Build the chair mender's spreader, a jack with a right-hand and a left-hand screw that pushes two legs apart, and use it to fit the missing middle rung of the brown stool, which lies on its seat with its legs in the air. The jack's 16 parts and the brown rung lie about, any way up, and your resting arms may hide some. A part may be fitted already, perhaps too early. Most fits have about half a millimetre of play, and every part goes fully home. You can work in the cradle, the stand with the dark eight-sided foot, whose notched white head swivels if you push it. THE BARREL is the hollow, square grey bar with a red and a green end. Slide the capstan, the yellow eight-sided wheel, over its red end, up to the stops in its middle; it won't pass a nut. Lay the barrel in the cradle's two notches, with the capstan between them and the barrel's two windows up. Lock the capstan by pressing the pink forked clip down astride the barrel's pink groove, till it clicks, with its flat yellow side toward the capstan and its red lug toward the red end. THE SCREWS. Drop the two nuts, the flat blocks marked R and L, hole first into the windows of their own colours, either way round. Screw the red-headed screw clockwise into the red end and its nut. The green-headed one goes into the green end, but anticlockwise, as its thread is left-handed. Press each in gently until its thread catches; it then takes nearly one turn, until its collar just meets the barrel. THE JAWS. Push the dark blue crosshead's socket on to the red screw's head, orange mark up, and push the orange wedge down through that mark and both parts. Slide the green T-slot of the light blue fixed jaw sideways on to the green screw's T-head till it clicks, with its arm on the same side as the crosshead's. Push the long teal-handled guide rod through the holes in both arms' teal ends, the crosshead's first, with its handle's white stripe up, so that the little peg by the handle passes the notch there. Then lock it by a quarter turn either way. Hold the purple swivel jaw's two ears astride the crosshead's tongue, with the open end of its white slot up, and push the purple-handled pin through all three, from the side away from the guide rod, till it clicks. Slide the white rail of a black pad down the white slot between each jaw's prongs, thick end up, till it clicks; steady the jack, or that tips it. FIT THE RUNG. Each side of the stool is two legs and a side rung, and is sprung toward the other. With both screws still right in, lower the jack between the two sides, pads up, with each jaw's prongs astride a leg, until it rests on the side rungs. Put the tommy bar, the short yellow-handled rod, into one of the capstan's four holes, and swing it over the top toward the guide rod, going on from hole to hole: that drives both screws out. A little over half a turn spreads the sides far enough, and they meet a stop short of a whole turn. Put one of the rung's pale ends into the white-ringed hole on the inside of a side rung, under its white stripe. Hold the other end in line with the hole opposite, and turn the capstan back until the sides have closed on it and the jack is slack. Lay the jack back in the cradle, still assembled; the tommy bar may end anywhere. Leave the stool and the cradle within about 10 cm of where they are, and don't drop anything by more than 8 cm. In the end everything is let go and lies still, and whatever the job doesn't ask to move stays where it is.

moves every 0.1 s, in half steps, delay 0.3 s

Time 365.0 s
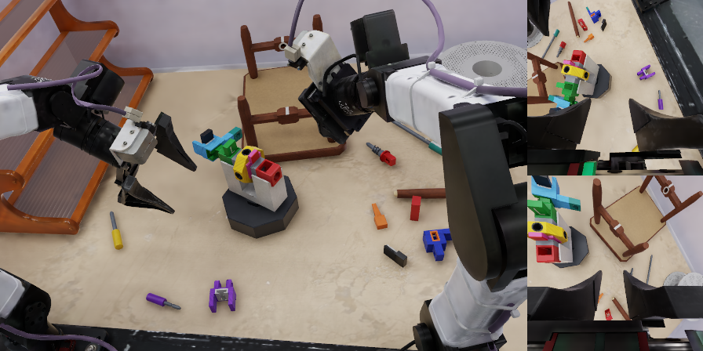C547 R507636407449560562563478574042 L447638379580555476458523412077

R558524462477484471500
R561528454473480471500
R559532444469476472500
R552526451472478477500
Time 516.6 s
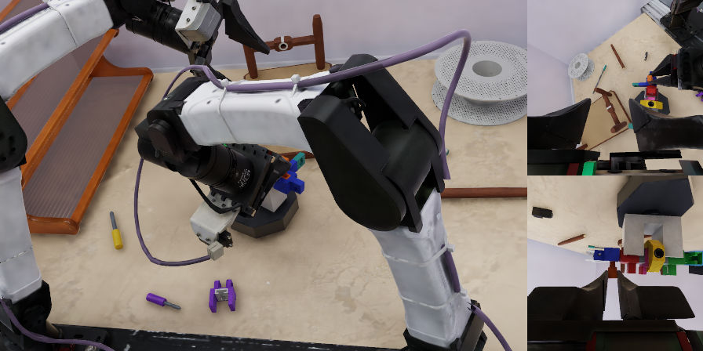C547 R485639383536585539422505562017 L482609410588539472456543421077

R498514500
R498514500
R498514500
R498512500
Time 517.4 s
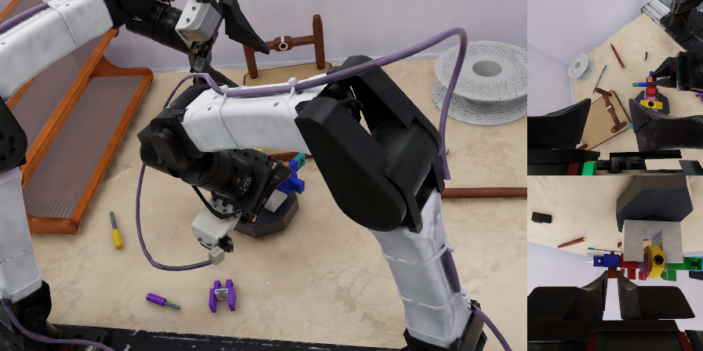C547 R485641383536585539422505562017 L482609410588539472456543421077

R500506502
R500506500
R500506500
R500506500500500498514
R500506502500500498509
R500506502500500498507
R498502502
hold
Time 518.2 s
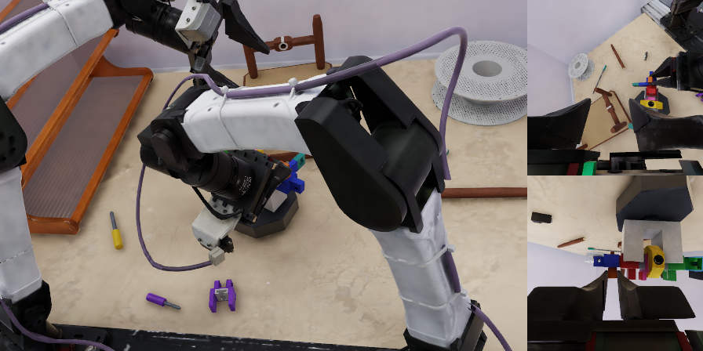C547 R485642383536585539422505562023 L482609410588539472456543421077

hold
hold
hold
hold
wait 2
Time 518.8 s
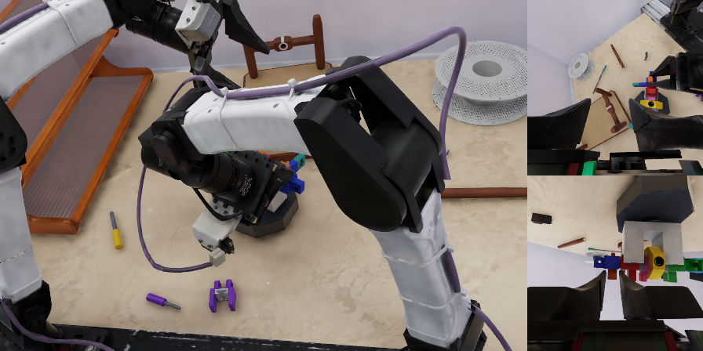C547 R485642383536585539422505562026 L482609410588539472456543421077

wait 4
R500480502
R501464506
R503448507
R507442505
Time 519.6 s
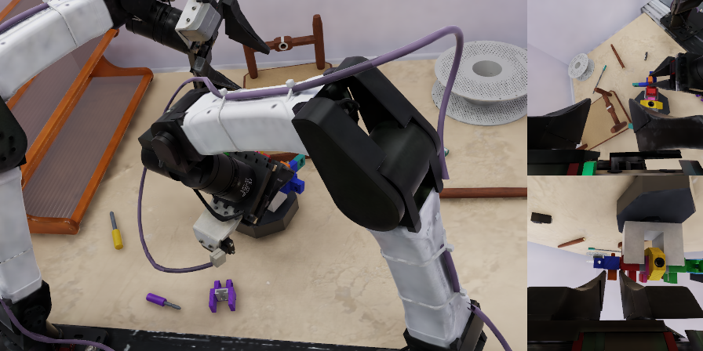C547 R485642383537584540422505562026 L482609410588539472456543421077

R527444497498508510500
R540446491498518522500
R559464490498524534500
R570468495500532547500
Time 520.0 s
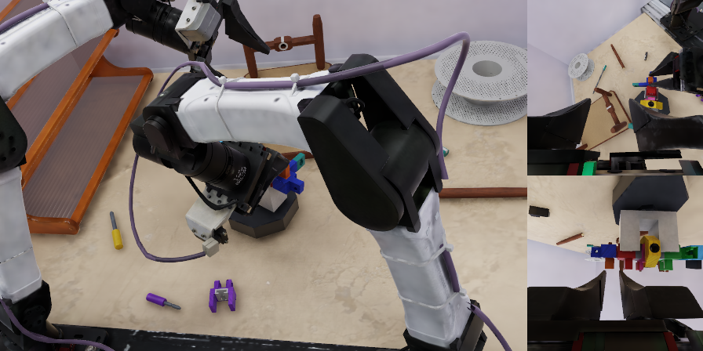C547 R484636384535584541422503562026 L482609410588539472456543421077

R571484501500532553515
R562498507500532555515
R550512513500530557511
R541516518501530559500
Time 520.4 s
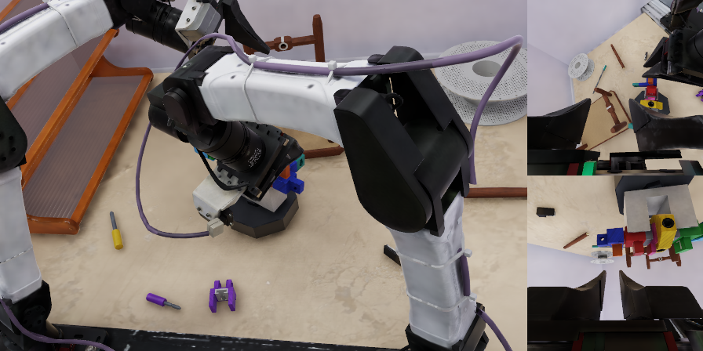C547 R492631385529588537429494570027 L482609410588539472456543421077

R539516521503528560500
R536514525507528560500
R534512527509528563500
R531512530509526563500
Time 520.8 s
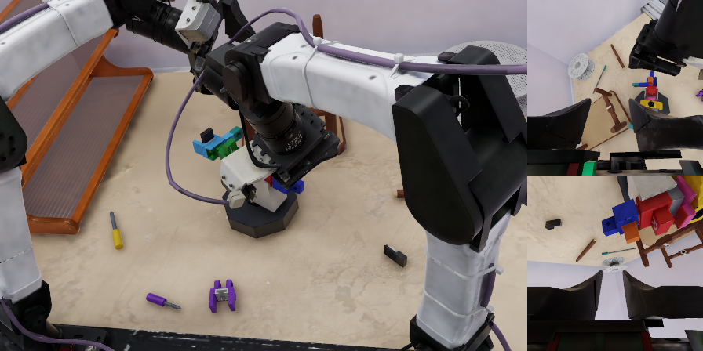C547 R503632386517593532445482582040 L482609410588539472456543421077

R531512532511526563500
R528510536511526563500
R526512535511524561500
R523508539513524561500
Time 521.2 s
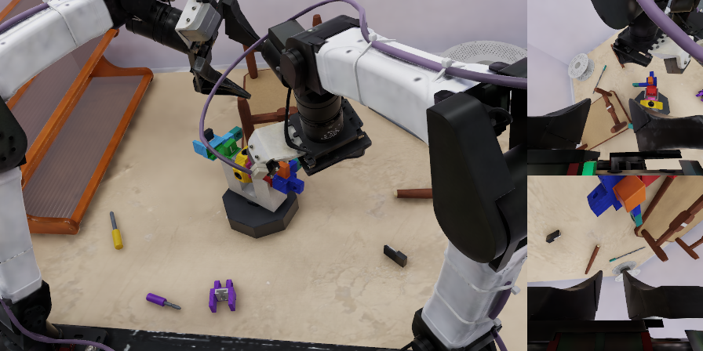C547 R513636390502595532466470589040 L482609410588540472456543421077

R523508539515524562500
R525506539517524564500
R525504541517524562500
R524500545519524562500
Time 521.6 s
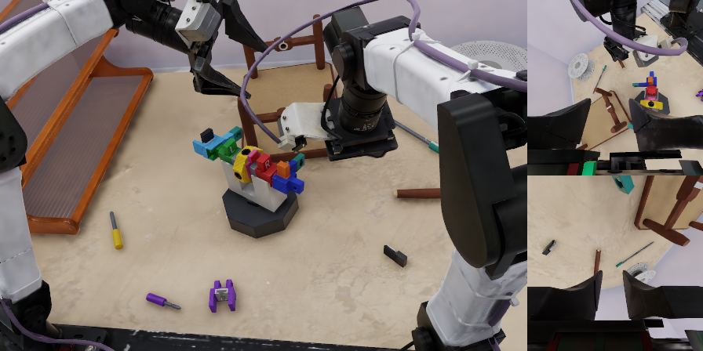C547 R522640393486593534490465593040 L482609410588540472456543421077

R522500547519524562500
R524508547517524562500
R526516547515524562500
R526520547515524562500
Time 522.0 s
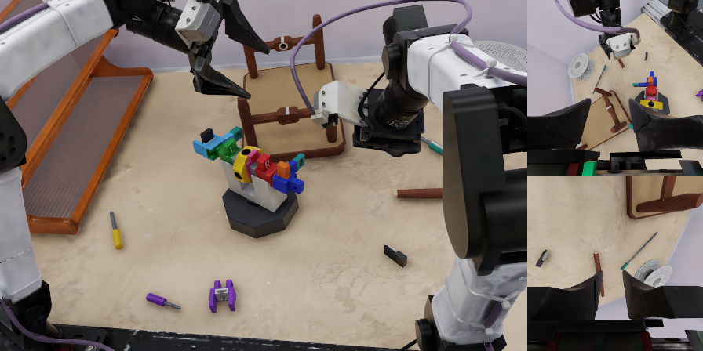C547 R531644398472587541515462591040 L482609410588540472456543421077

R525516549517524560500
R527512552519524560500
R529510552520524559500
R531510552520524559500
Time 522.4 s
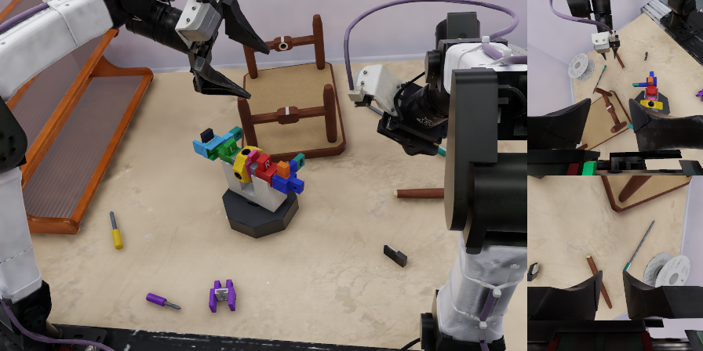C547 R539649403460578548539467586040 L482609410588540472456543421077

R533512553520524559500
R533510553520524559500
R533512553520524557500
R528506548521520553500
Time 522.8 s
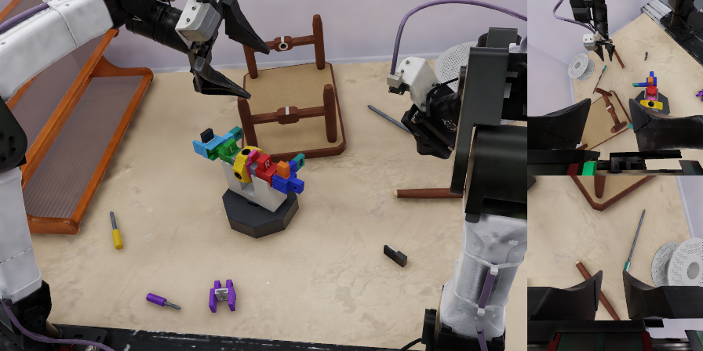C547 R547655408453567558560477576040 L482609410588540472456543421077

R519498540521516542500
R510492534520510534500
R504490531521506528500
R503492527520504524500
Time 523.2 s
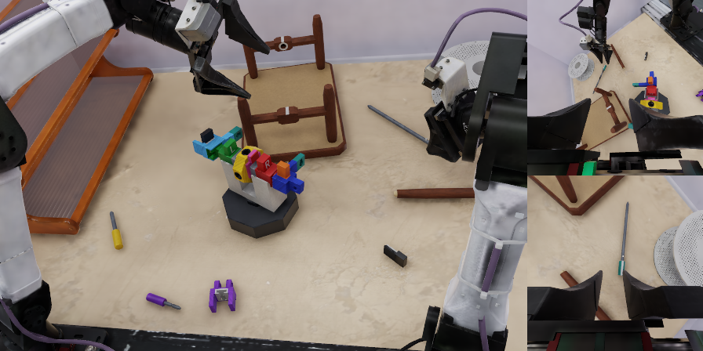C547 R554662414449555567576491565040 L482609410588540472456543421077

R503494519516502521500
R503492515515502517500
R503488515516500515500
R502490513516500515500
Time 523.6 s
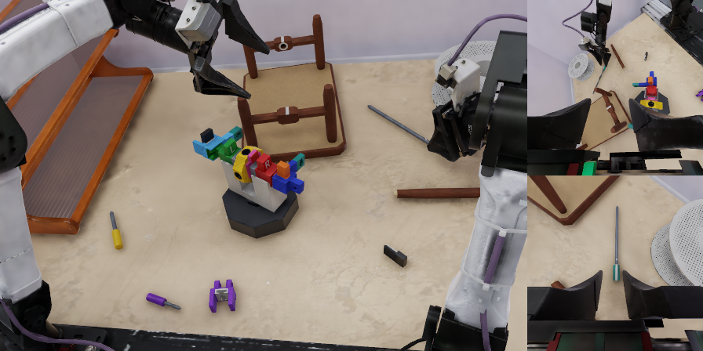C547 R556665418449547572581498559040 L482609410588540472456543421077

R502494511514500515500
R501492506514498513500
R500486502514496511500
R498480500513494506500
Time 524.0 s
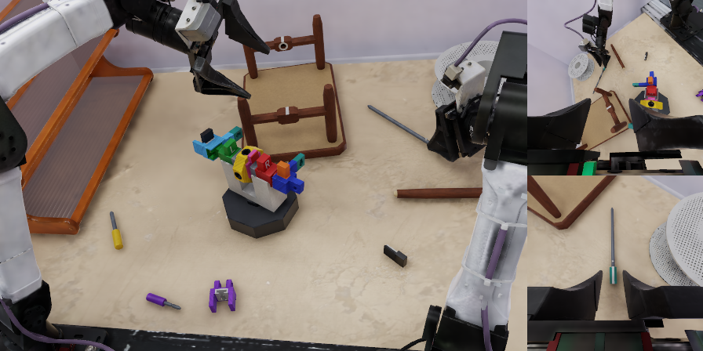C547 R557667421449544574583501556040 L482609410588540472456543421077

R498478498513494506500
R496480497511494506500
R496480497511494506500
R496482497511494504500
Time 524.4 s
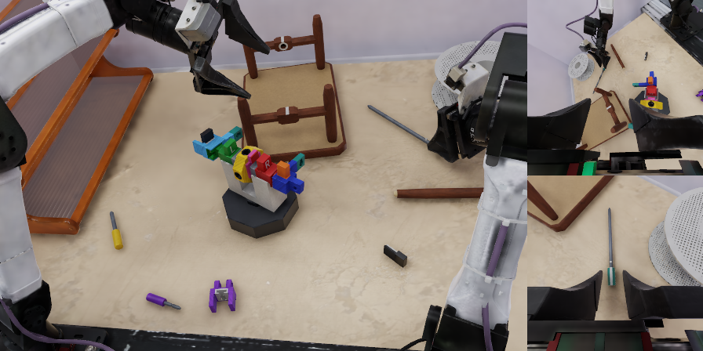C547 R557668422450542576584503554040 L482609410588540472456543421077

R496486497508494503500
R496488499506496501500
R496492501
R498494502
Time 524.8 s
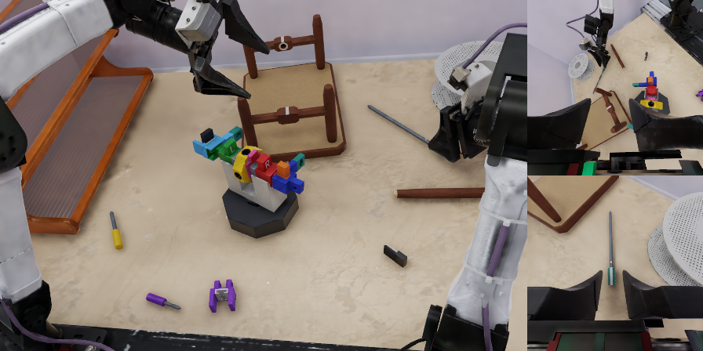C547 R557667421448538576583503555040 L482609410588540472456543421077

R500496500
hold
hold
R501506496498500498500
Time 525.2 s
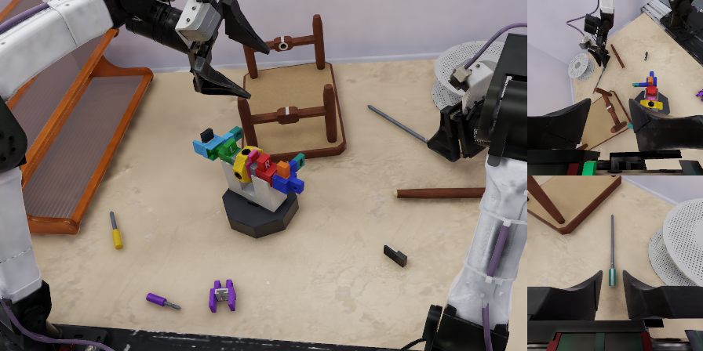C547 R557666421446536576582503557040 L482609410588540472456543421077

R501512494497500495500
R503512494495500495500
R503518494
R503522496
R504526499
R504530499
R504530499
